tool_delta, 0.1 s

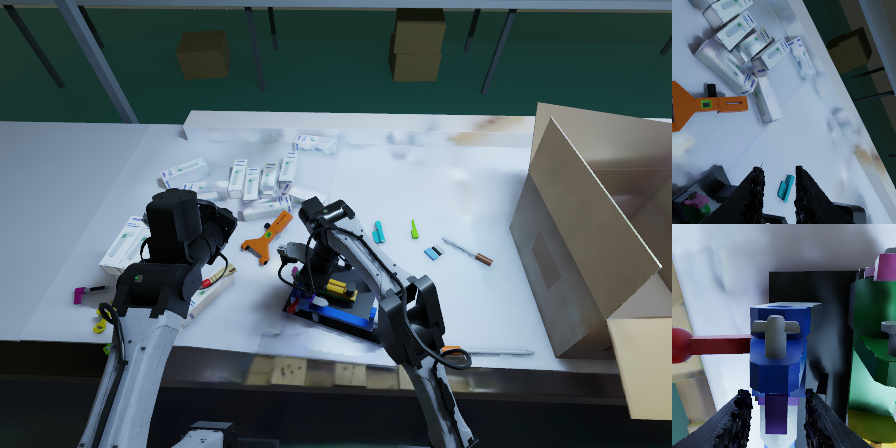R -68 754 402, -31 94 -16, 32 26 91, 29. L -220 511 428, 4 48 88, 55 -74 39, 18. Camera 872, -1 78 62, 100 1 0

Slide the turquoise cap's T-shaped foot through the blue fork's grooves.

R497500500500498500501 L500500500500500500499
